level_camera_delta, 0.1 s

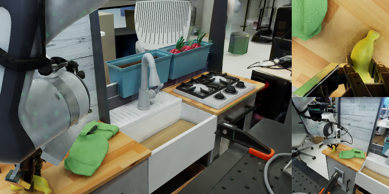R -262 443 464, -15 98 12, -19 9 -98, 26. Camera 459, 0 43 90, 100 0 0

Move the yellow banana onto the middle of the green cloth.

R504487500500500500475
